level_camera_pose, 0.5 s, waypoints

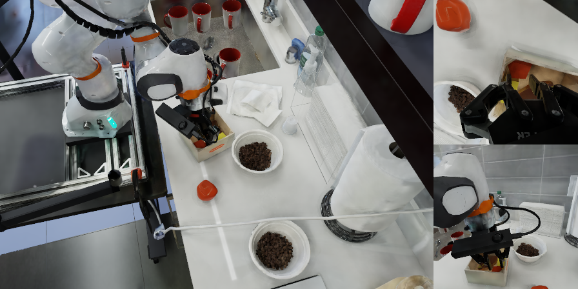R -36 897 605, 11 99 -12, -69 16 71, 39. Camera 942, 0 84 55, 100 0 0
R491724401511599488431516571039

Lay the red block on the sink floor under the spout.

R490724401511599488432516571039
